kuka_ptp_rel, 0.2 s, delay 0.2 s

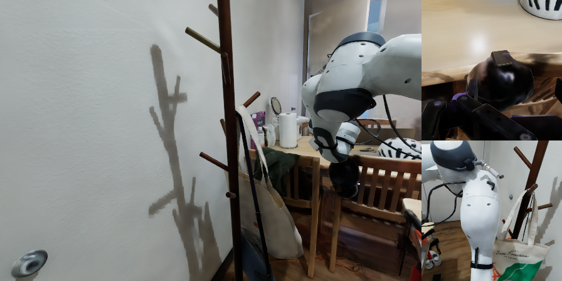R joints 12 69 -61 -121 5 178 -105, 351 -580 156, -22 -79 -57, -98 19 11, 88. Camera 297 562 502, 62 -75 -24, -78 -62 -10

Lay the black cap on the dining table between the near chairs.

PTP_REL {A1 -2.79, A2 2.00, A3 1.25, A4 2.45, A5 0.13, A6 0.84, A7 0.37}
